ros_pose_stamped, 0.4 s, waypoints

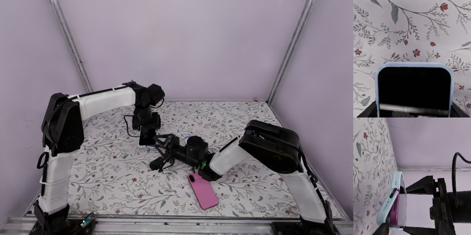R 289 101 124, 50 87 0, -1 1 100, 54. L 385 154 108, 28 4 -96, 8 -100 -2, 75. Camera -175 4 651, 76 2 -65, 2 -100 -2
right_pose: {position: {x: 0.2887, y: 0.1013, z: 0.1245}, orientation: {x: 0.177, y: 0.686, z: 0.680, w: 0.189}}
right_gripper: {position: 0.0537}
left_pose: {position: {x: 0.3854, y: 0.1542, z: 0.1084}, orientation: {x: -0.989, y: -0.038, z: -0.143, w: 0.015}}
left_gripper: {position: 0.0750}

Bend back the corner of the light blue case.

right_pose: {position: {x: 0.2888, y: 0.1010, z: 0.1229}, orientation: {x: 0.177, y: 0.688, z: 0.678, w: 0.189}}
right_gripper: {position: 0.0550}
left_pose: {position: {x: 0.3815, y: 0.1495, z: 0.1096}, orientation: {x: -0.989, y: -0.035, z: -0.142, w: 0.013}}
left_gripper: {position: 0.0337}
